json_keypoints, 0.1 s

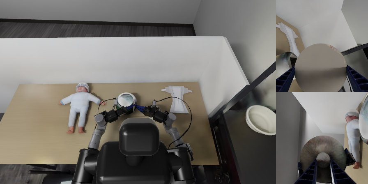R 444 -17 247, 47 87 15, 9 13 -99, 26. L 449 3 251, 48 -88 6, -34 -12 93, 95. Camera -93 -20 1284, 54 -1 -84, -2 -100 0
{"right": {"points": [387.3, -121.5, 228.7, 442.0, -20.3, 270.0, 446.1, -14.5, 224.6]}, "left": {"points": [392.0, 108.2, 243.0, 429.3, -3.9, 304.4, 468.8, 9.7, 196.8]}}

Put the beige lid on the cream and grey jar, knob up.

{"right": {"points": [386.5, -120.7, 229.0, 441.7, -18.7, 263.6, 444.6, -14.6, 231.7]}, "left": {"points": [391.5, 106.8, 242.8, 427.8, -5.6, 308.1, 469.3, 8.6, 192.7]}}
